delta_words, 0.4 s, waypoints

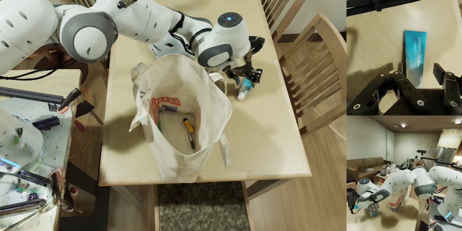R 294 835 566, 38 92 -2, 83 -35 -43, 60. Camera 876, 0 89 45, 100 0 0

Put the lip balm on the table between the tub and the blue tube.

R left 12 up 135 near 18 tipaway 8 ccw 16 close 1
